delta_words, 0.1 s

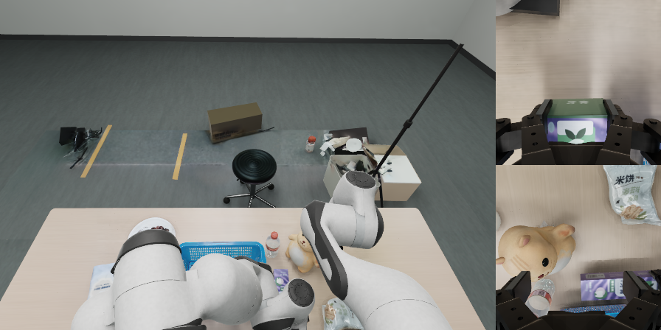R 281 807 401, 0 100 -1, -5 -1 -100, 85. L 153 1034 215, 0 100 0, -100 0 0, 47. Camera 1110, 2 73 68, 100 -2 0

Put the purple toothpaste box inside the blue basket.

R right 0 close 1 L up 48 away 16 tipaway 0 close 17
